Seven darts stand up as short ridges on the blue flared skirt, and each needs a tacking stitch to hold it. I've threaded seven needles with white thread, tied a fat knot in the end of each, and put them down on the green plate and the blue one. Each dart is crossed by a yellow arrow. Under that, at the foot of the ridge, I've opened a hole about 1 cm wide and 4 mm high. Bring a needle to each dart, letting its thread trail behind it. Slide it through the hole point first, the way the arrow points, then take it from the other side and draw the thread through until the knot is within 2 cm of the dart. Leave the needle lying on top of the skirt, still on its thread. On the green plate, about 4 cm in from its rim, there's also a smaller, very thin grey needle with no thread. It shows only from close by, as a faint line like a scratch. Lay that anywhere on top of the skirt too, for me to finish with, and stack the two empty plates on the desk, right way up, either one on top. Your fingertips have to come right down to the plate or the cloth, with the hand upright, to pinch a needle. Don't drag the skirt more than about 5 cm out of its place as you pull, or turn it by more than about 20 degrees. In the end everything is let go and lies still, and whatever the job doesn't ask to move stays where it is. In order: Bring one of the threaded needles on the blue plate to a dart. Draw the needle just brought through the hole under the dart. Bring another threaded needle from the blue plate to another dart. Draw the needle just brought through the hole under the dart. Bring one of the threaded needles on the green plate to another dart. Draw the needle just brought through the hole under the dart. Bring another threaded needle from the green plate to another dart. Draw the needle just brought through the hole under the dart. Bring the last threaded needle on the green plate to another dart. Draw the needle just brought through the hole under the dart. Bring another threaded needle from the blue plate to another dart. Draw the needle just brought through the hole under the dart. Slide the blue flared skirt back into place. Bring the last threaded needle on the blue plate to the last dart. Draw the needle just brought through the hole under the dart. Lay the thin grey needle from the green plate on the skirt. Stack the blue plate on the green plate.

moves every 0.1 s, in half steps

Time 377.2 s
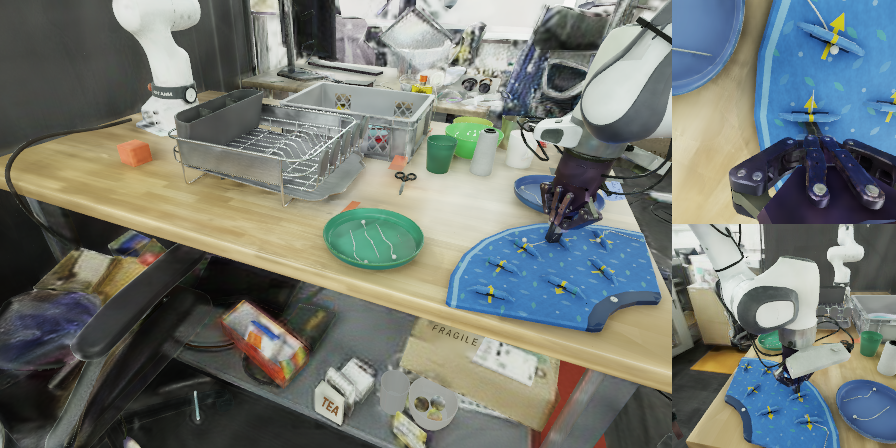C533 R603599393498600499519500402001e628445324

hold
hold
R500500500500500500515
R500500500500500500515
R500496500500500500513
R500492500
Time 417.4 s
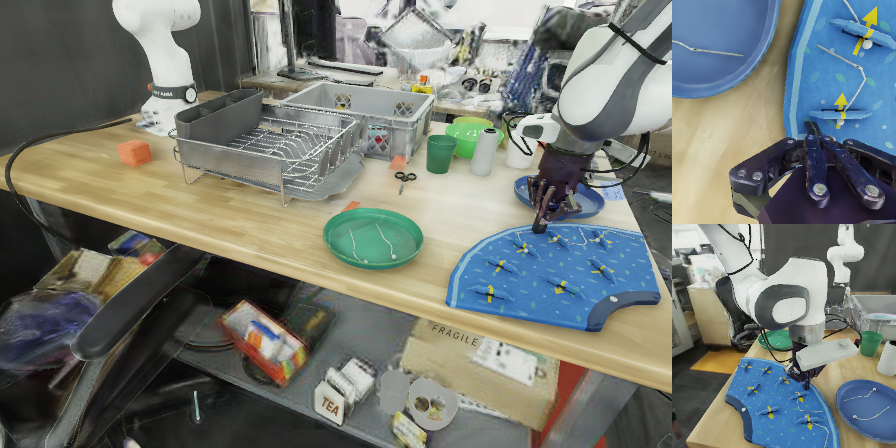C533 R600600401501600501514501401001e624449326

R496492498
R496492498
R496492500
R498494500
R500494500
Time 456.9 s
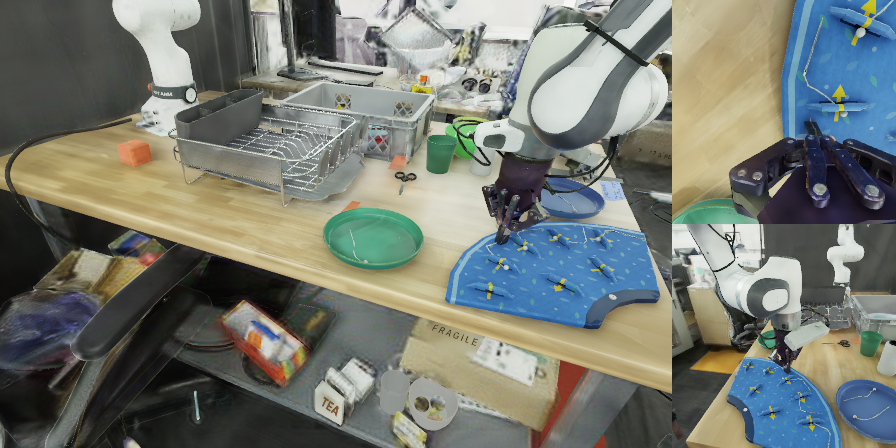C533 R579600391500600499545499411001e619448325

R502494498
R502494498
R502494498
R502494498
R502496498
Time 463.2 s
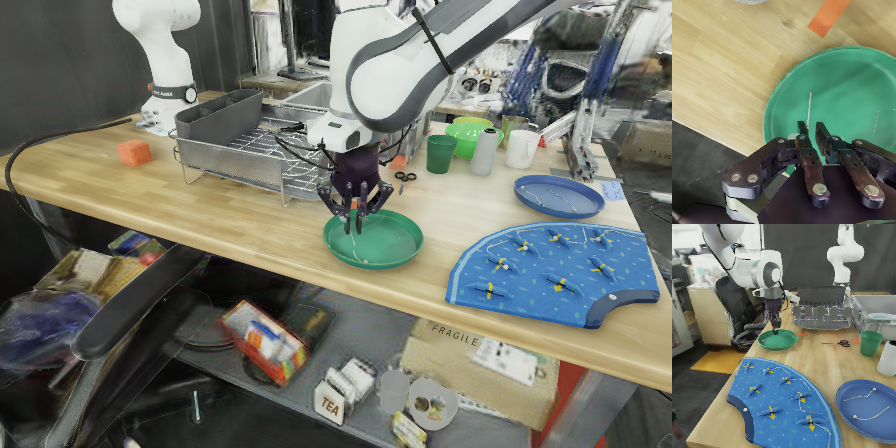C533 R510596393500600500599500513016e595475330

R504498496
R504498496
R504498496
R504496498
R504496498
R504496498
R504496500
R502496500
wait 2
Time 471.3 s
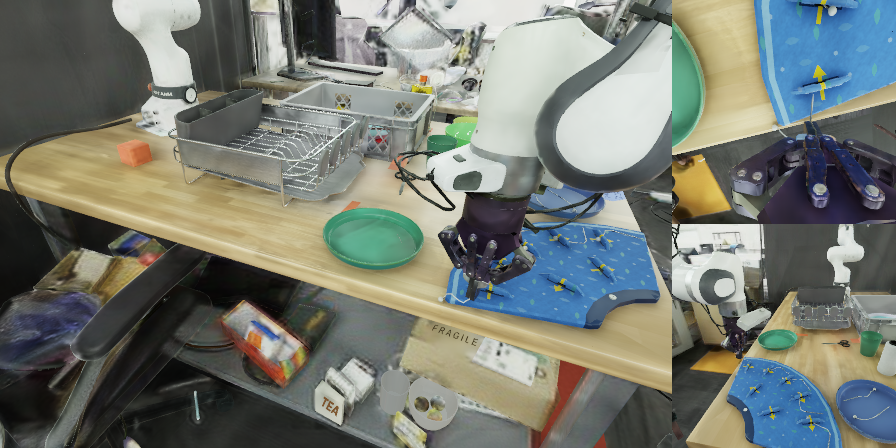C533 R552595351501600495578496437001e611440312

R512504472506502504499
R508498484506500504499
R504492492506500506499
R500488498506500506499
R498486502506500506499
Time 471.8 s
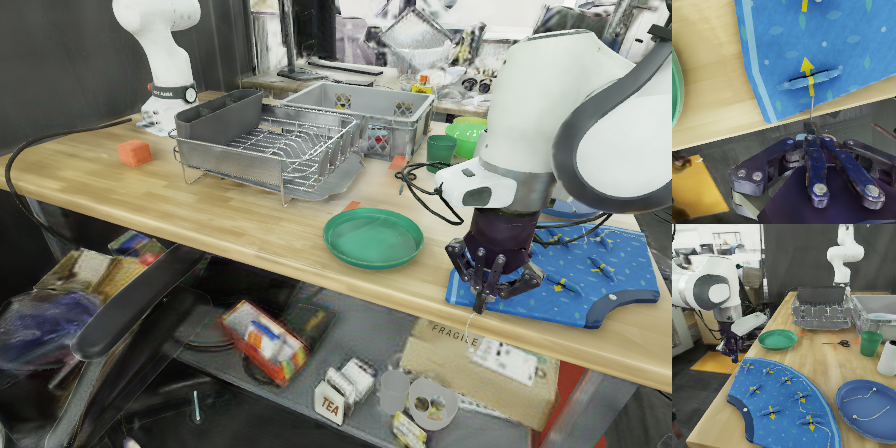C533 R554598347501600495578497437001e610440312

R498486502506500504499
R496484504506500504499
R496484502506500504499
R498484502506502504499
R502486500
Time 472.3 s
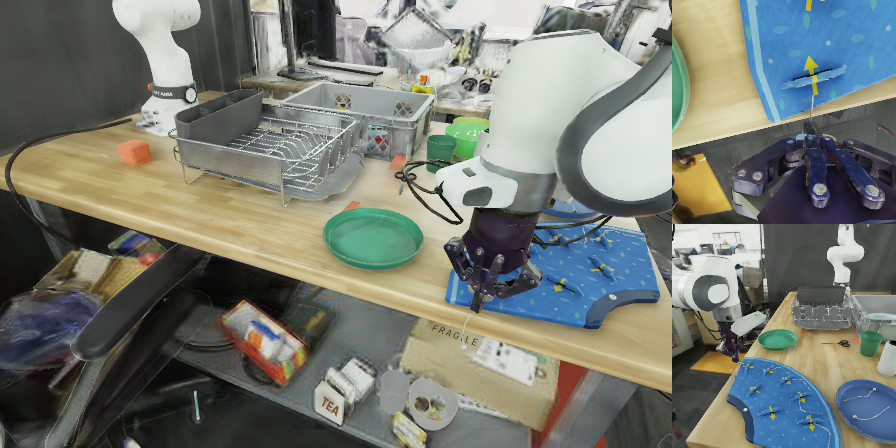C533 R553598347499600497578499437001e610440311

R504486500
R504488500
R504490500
R502494500
hold
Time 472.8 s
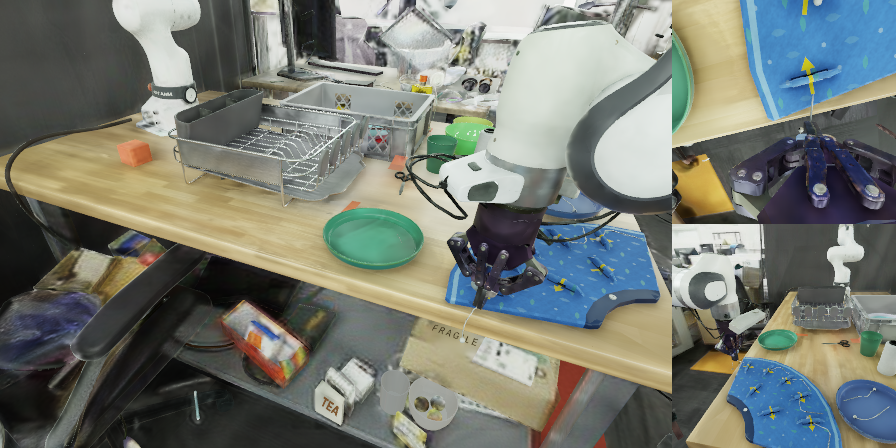C533 R554596347498600499577501437001e610439310

hold
R500504500
R500504500
R498504500
R498504500
R498504500
R498504500
R498504500
R498504500
R498504500
R498504500
R500504500
R498504502
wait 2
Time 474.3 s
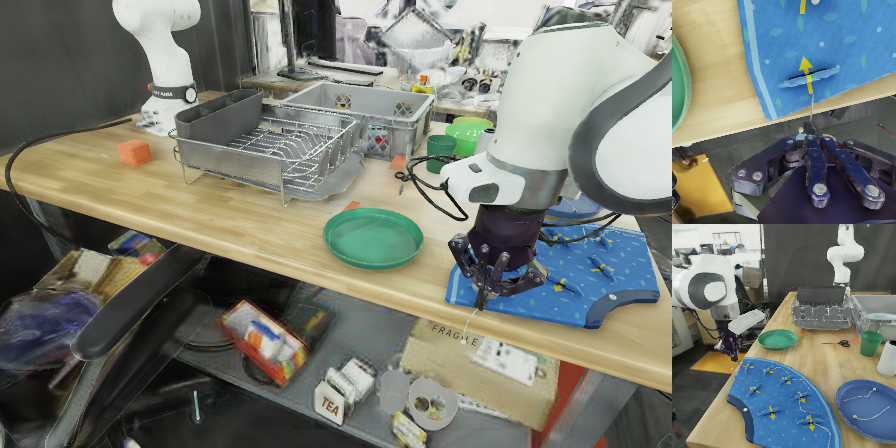C533 R554596347499600498577500437001e610439310

R498500504
R498500504
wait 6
R500502500
R500504502
R500506504498500500499
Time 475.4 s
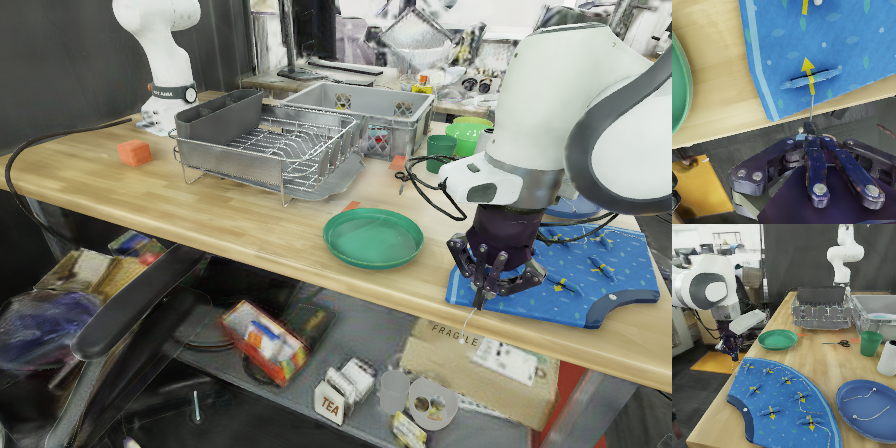C533 R554596347499600498577500436001e610439310

R500510506496502502499
R498510508
R498512508
R498512506
R496510502
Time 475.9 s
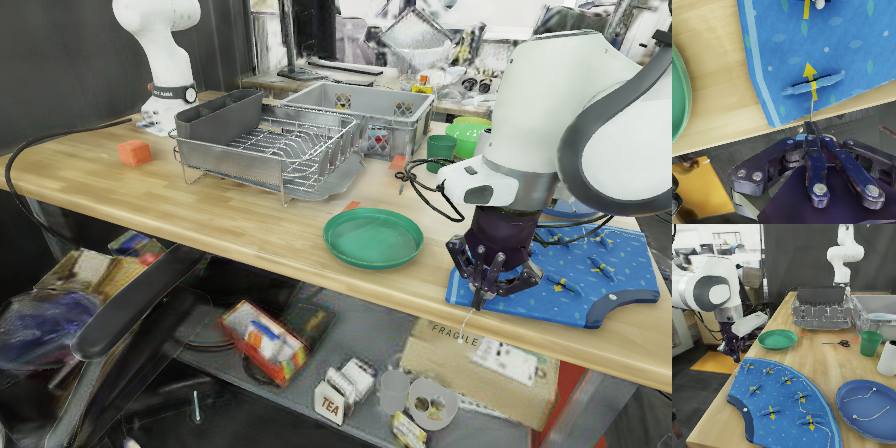C533 R554598349499600497576499435001e610440312

R496508500
R498506500
R498506502
R498504502
R498504502
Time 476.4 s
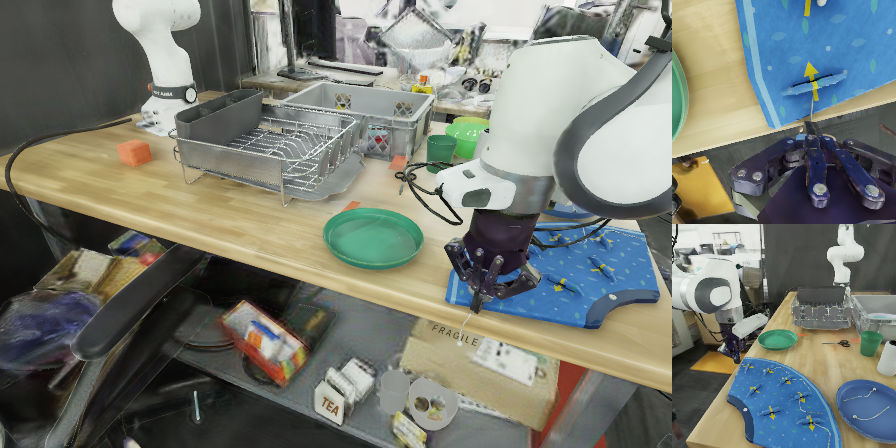C533 R554599349499600497576499435001e609441313

hold
hold
hold
hold
hold
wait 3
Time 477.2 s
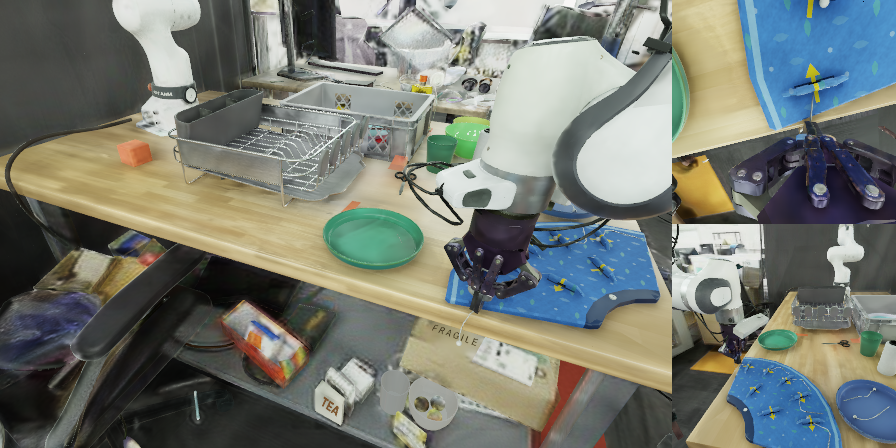C533 R554599349498600497577499436001e610441313

hold
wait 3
R500500498
R502502498
R506502502
R508502506
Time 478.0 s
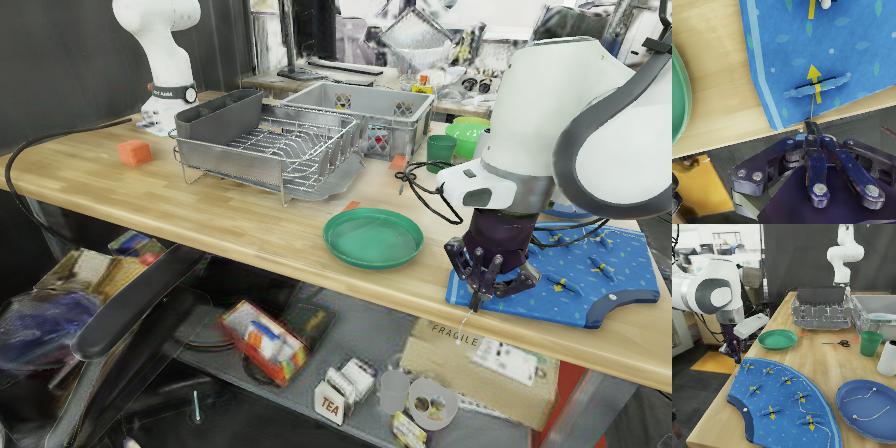C533 R554599350498600497577500436001e610442313

R512502510
R516502512
R516502514
R516500516
R516500516
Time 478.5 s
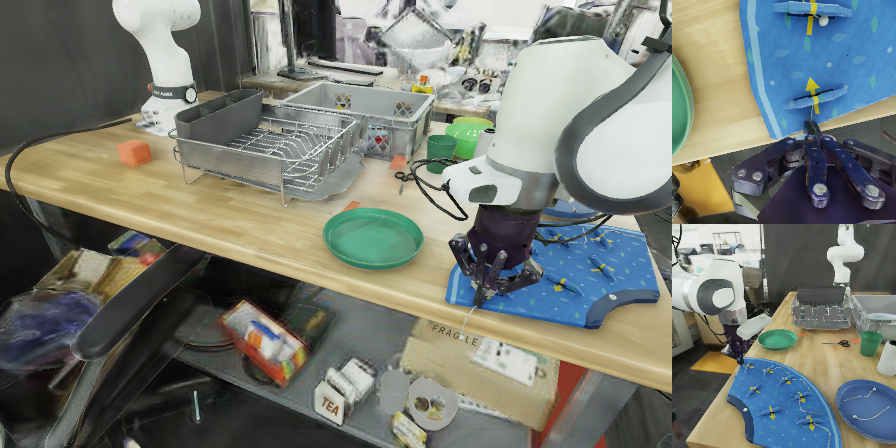C533 R556599352497600497577500436001e611442314

R516500516
R514500516
R510500514
R508500512
R506500510
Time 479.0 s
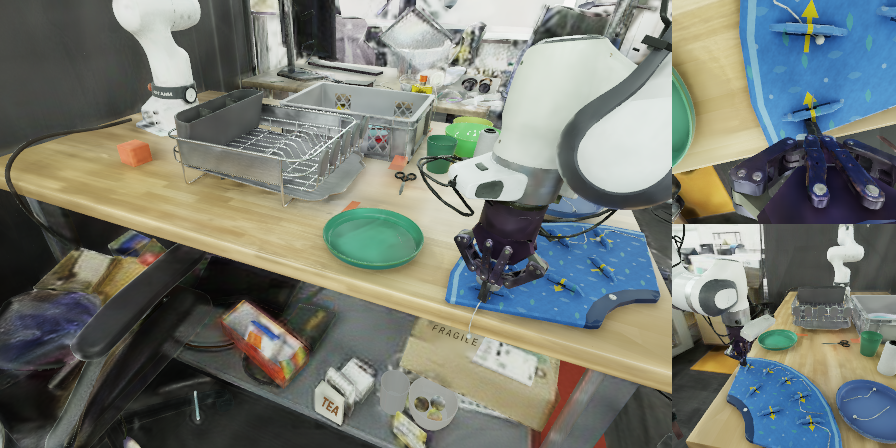C533 R559599355497600497577501436001e612442315

R504500508
R502500506
hold
hold
hold
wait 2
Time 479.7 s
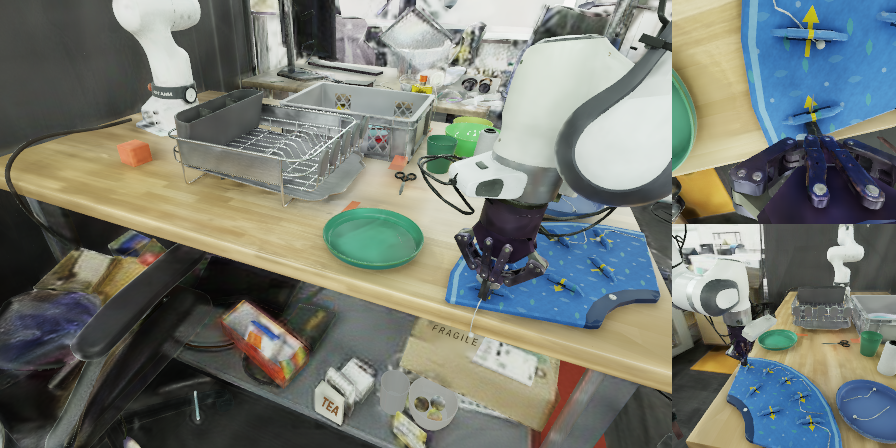C533 R559599355497600497577500436001e613442315

hold
hold
hold
hold
hold
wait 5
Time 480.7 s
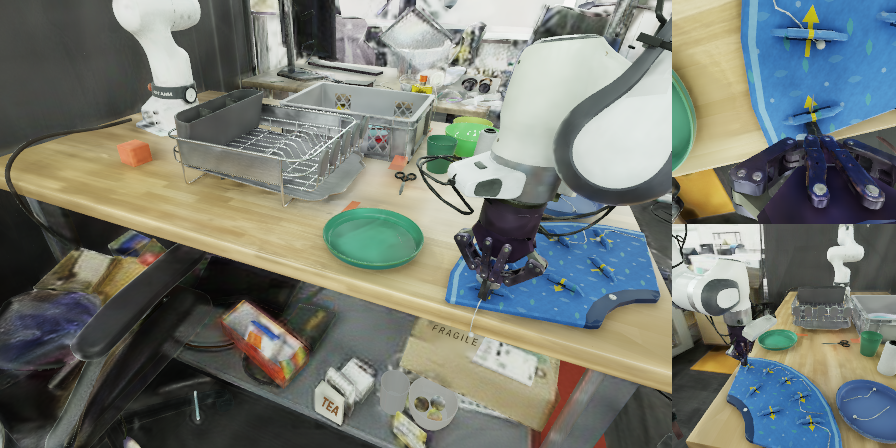C533 R559599355498600497577500436001e613442316

R502500500500502500515
R502500500500502500515
R502494500500502500513
R498490502
R500480502
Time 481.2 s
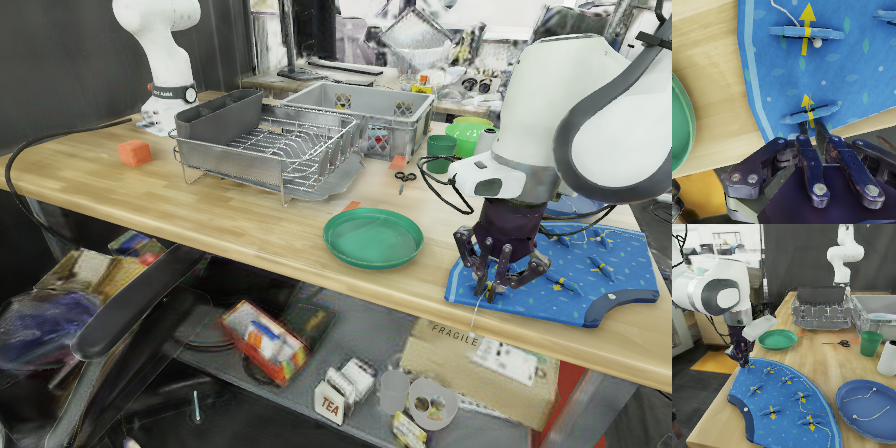C533 R559599355498600496576499435016e613442316

R500472502
R506468508502494500500
R514464514504490498500
R522466522504486496500
R530470526506482496500
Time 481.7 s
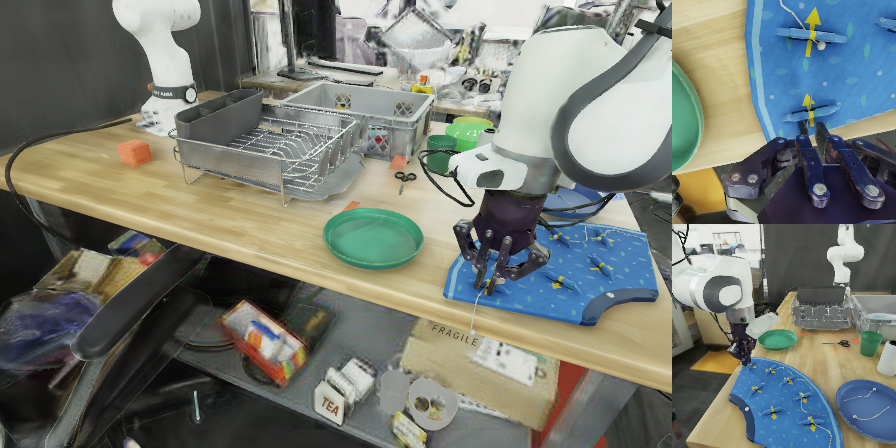C533 R560597358497600496579500438016e615441316

R532478528506480494500
R534484530508480494500
R530492524508484494500
R524498518506486494500
R516502508506490496500
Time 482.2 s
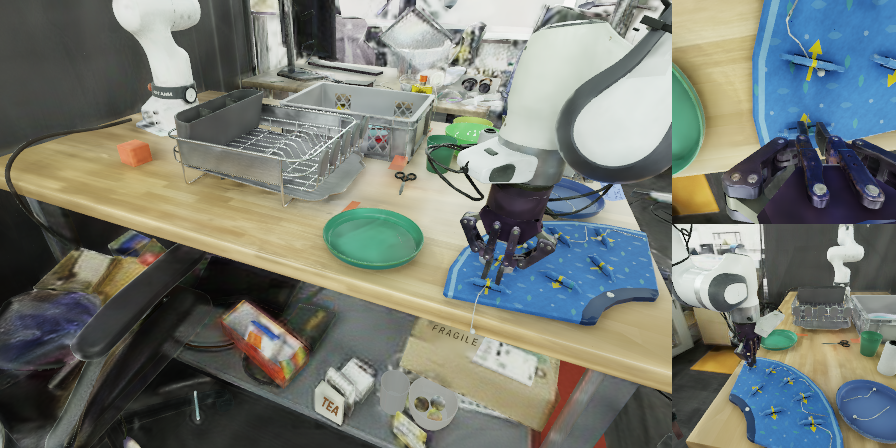C533 R564597363499600498584500446016e616441316

R510506504504492496500
R506510502504494498500
R502514500
R502516500
R500518498
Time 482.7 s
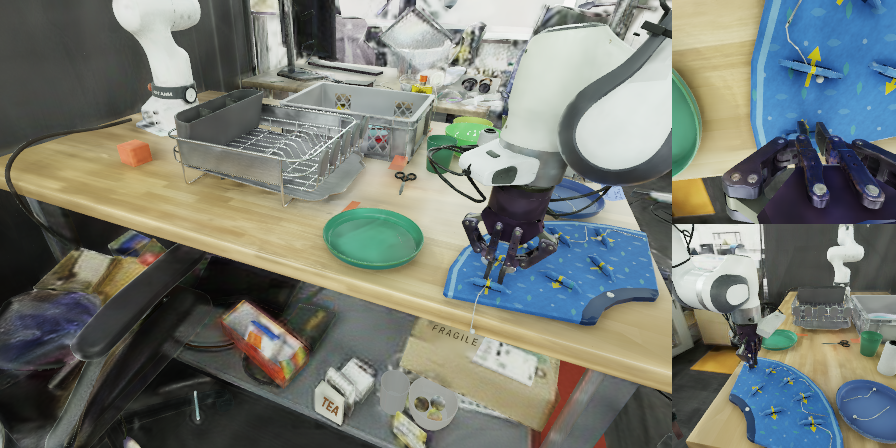C533 R565598364500600499585499447016e616442317

R498518496
R496516494
R494512494
R494508494
R494504498
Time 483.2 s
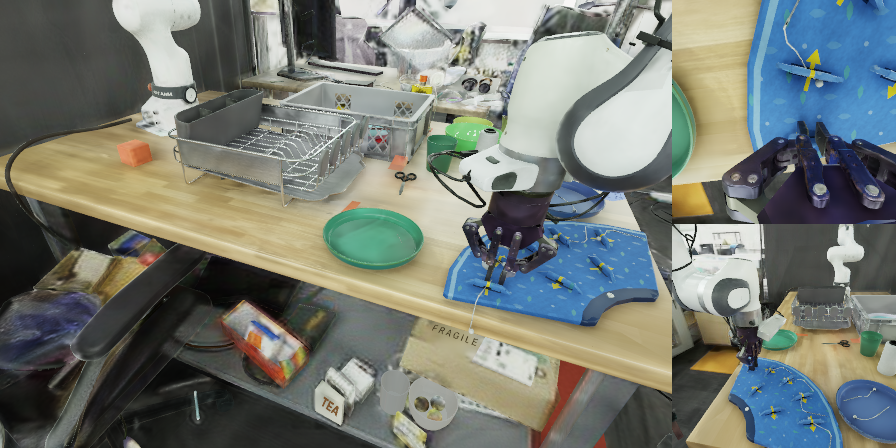C533 R566600363500600498585499447016e616443318

R494504498
R496504496
R498504496
R500504494
R502504494
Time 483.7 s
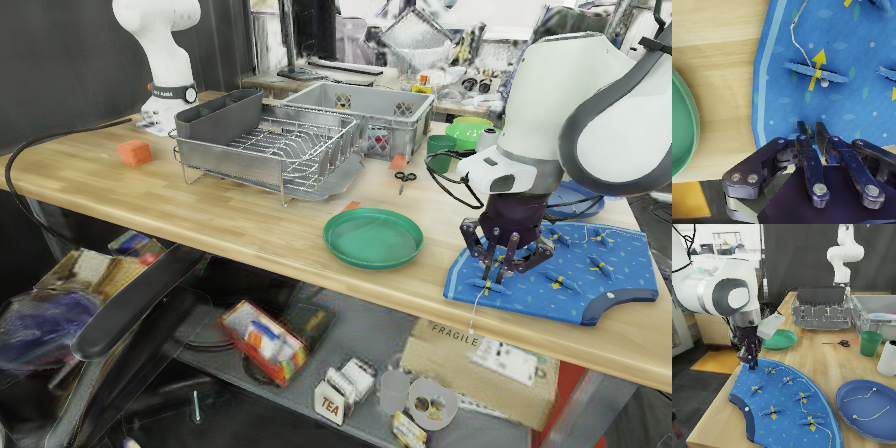C533 R565600364500600500586500449016e615443317

R502504494
R502504494
R502504494
R502504494
R502504494
R502504494
R502504494500502500484
R502502494500502500484
R504502494498502500487
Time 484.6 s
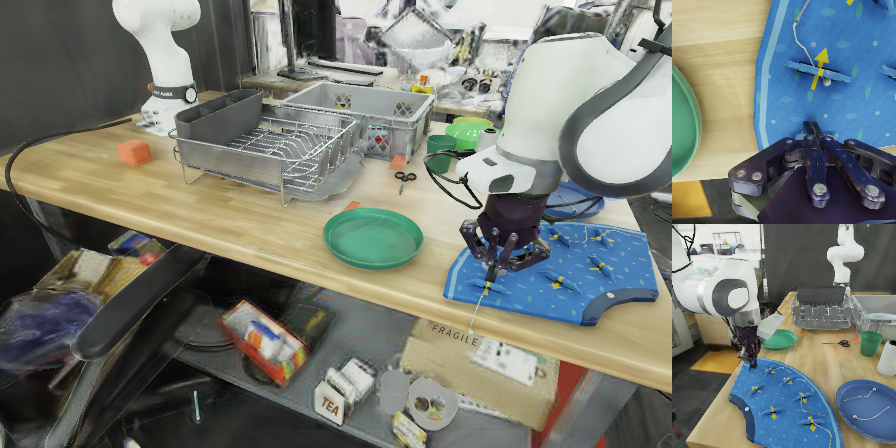C533 R564600364500600501586501449001e614443317

R508502494
R508502494
R508502494
R508500502
R508500508
R514500516498498498500
R518500526498494498500
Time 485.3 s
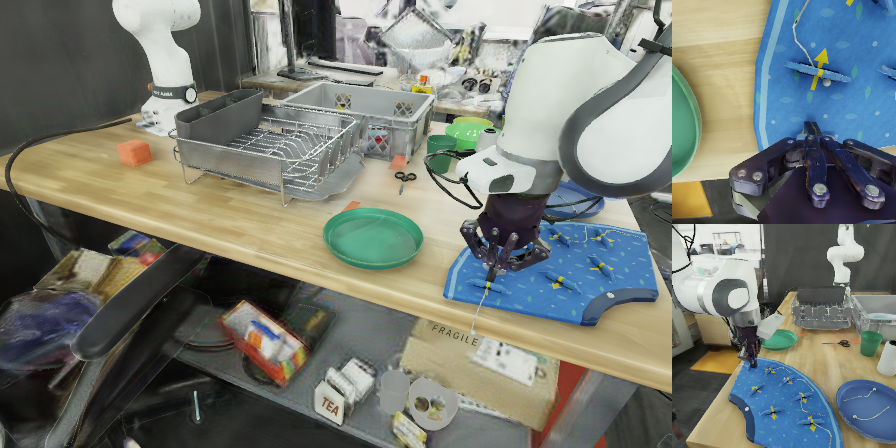C533 R564600364500600501586501449001e615443318

R520500536498486498500
R520500544498480498500
R516500538498482498500
R512504534498482498500
R508506528496484498500
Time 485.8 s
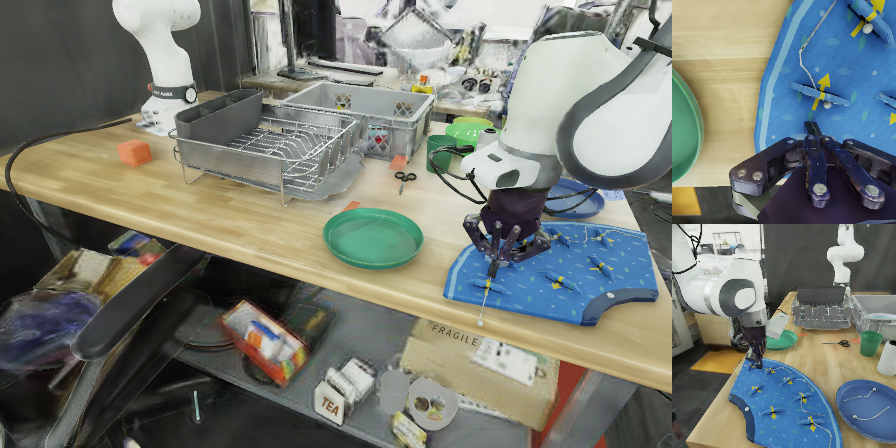C533 R567600369500600501589501455001e616444319

R508508528496484498500
R508510524496488498500
R508514526496490500500
R510512526496490500500
R510512524496492500500
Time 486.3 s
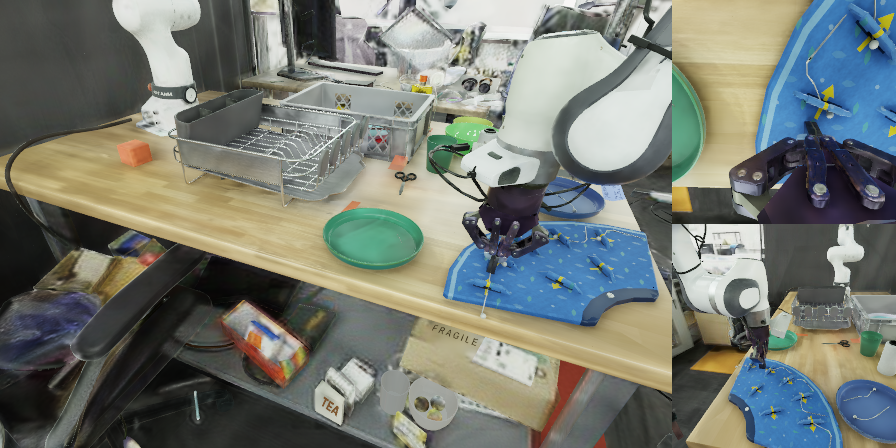C533 R567600372500600501592501461001e617445321

R510514522496494498500
R508510520496494498500
R508510516
R508506514
R508510512
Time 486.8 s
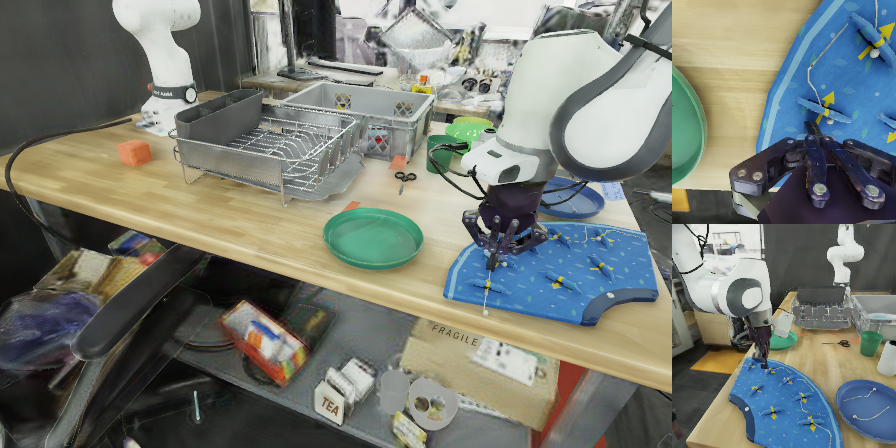C533 R568600373500600501593501462001e618445321

R508508512
R500500500500500500500
hold
hold
hold
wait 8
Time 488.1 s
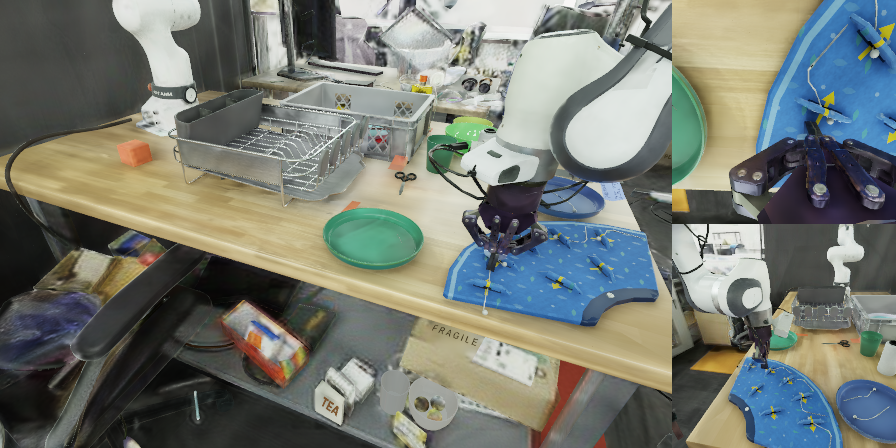C533 R568600373500600501593501463001e618445321

hold
R500498500
R500494502
R496494506498508500500
R494492510498514500500
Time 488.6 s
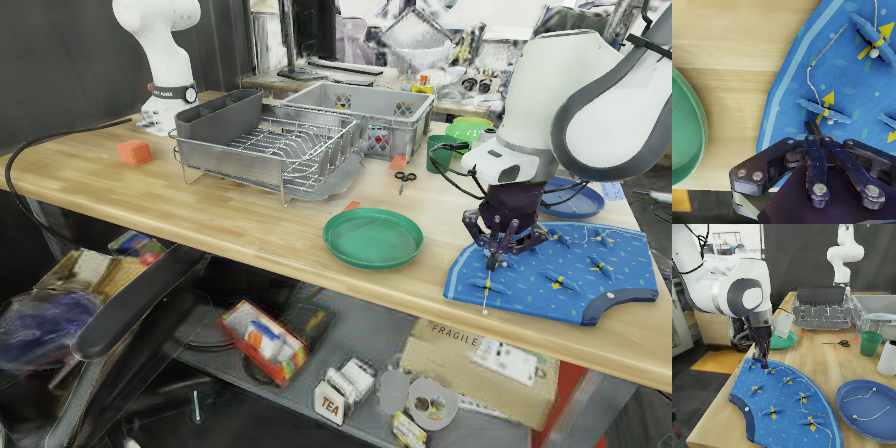C533 R568600373499600501592501462001e618445321

R488492518498522500500
R484492526498526498500
R480492530496530498500
R478492530496532498500
R478492526498528498500
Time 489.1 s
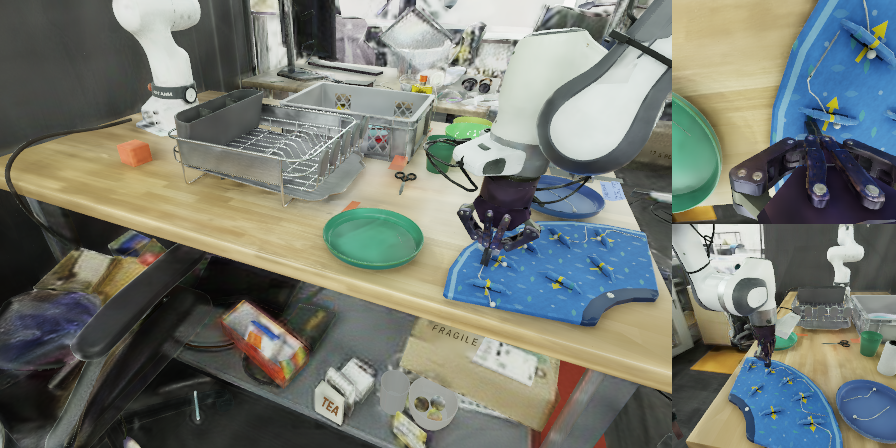C533 R566600377499600500585501447001e618446323

R480492522498524498500
R484492516498516498500
R490492512498510498500
R492492510
R494492508
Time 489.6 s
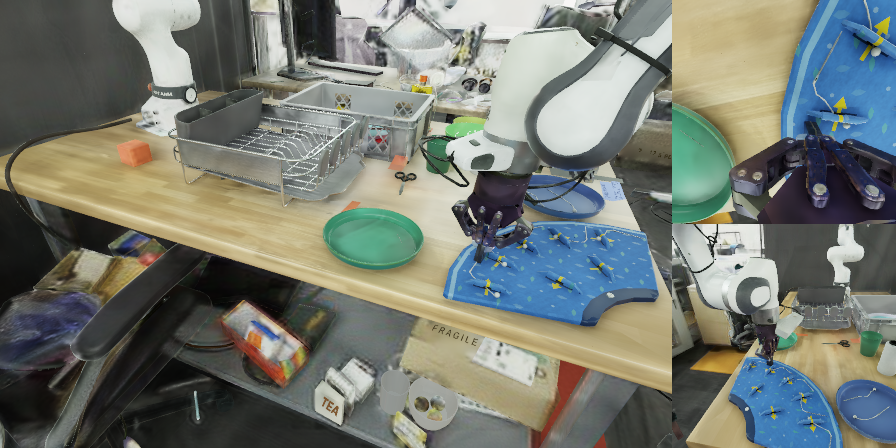C533 R564600379499600500580501440001e617448323

R494492506
R494492506
R496492504
R496492504
R500494502
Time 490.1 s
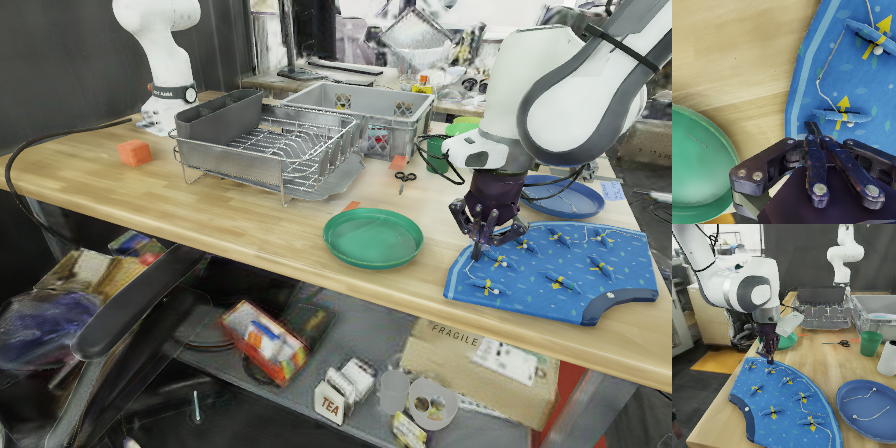C533 R563599379500600499579500439001e616448323

R504496502
R504496500
R504496500
R502496498
R502496498
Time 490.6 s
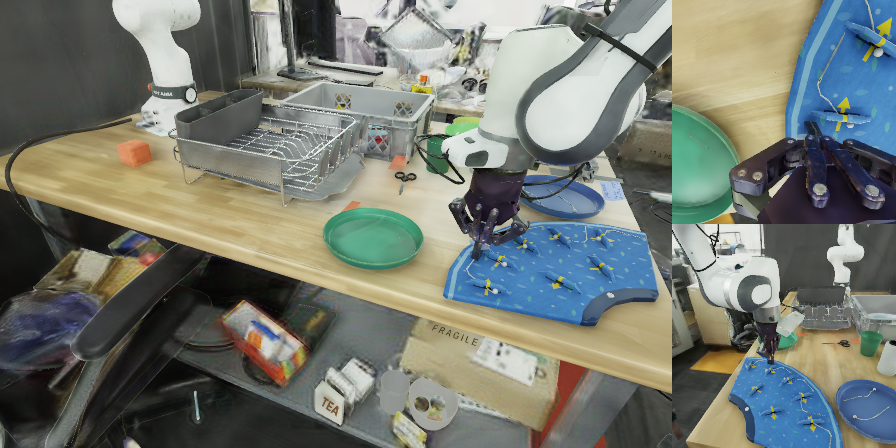C533 R563599380500600499579499439001e615448323

R502496498
R502496498
R502496498
R502496498
R502496498
R502498498
R502498496
R502498496
R502500496
R502500496
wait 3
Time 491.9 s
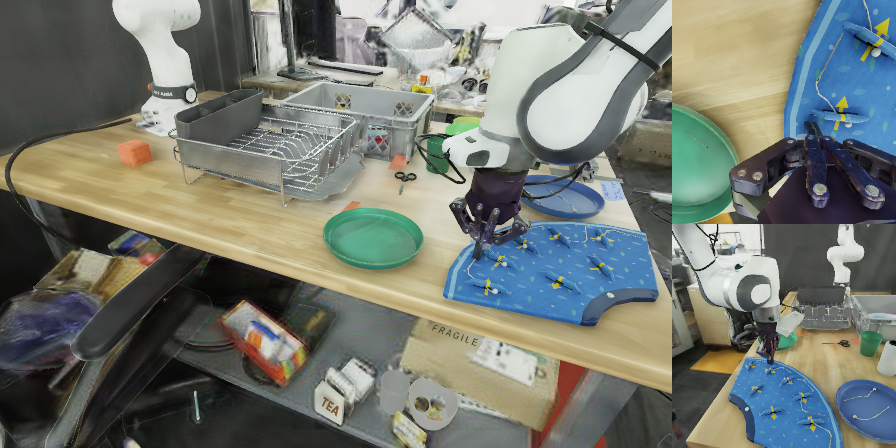C533 R564599379500600499580499439001e616447323

hold
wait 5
R498500500502500500515
R498500500502500500515
R502494504502504500513
R504486508502508500500
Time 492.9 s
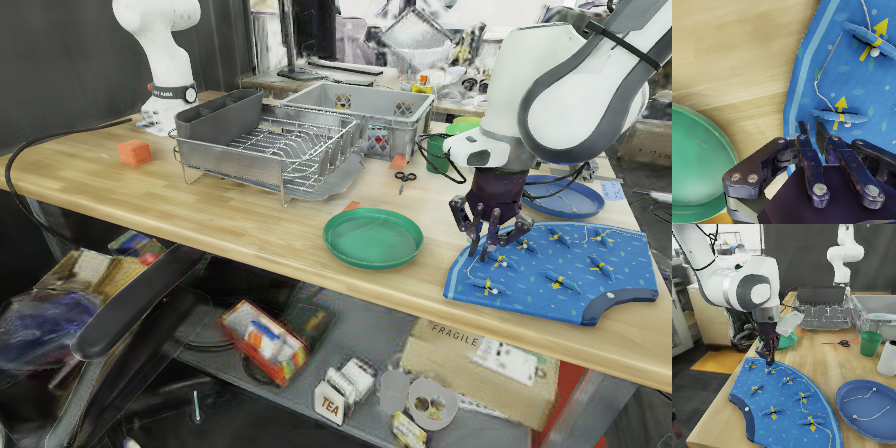C533 R564598379500600499579499439016e616447322

R516472520502524500500
R528460530500538500500
R548458546500560500500
R564460556500576498500
R579474571500594496500
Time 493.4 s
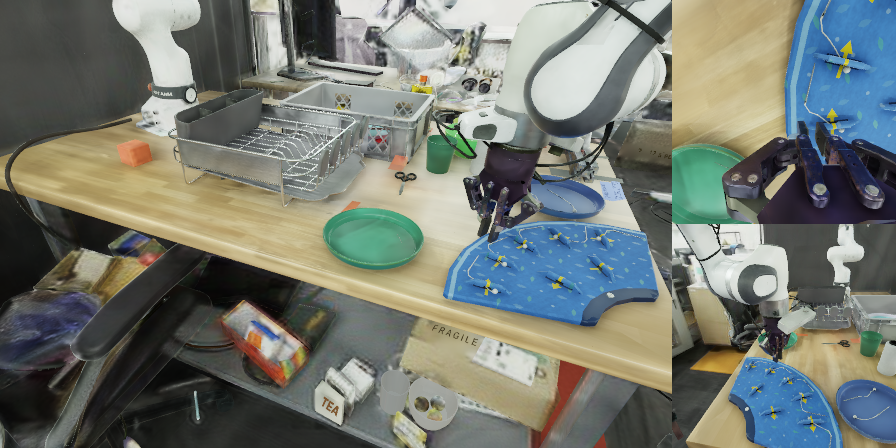C533 R570592387499600500557501418016e619444321

R587486579498606496500
R591496593498620498500
R593502603498630498500
R595508611498638498500
R593514615496640498500
